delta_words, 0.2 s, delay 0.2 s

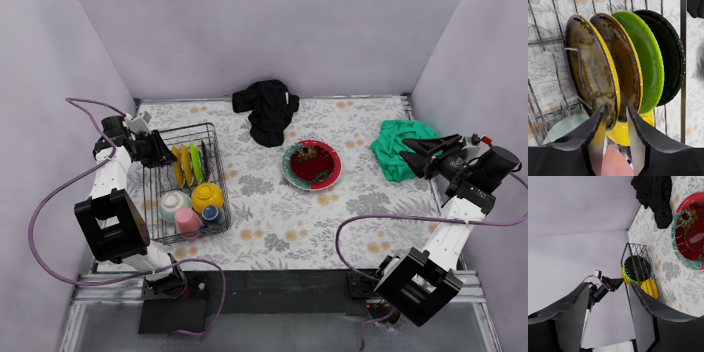R 351 652 466, -45 17 88, 13 98 -13, 42. L -319 803 544, 37 71 59, 87 -49 4, 21. Camera 960, -2 86 51, 100 3 0

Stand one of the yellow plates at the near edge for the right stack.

R right 0 tipaway 0 open 1 L right 6 down 8 away 6 tipaway 0 close 1
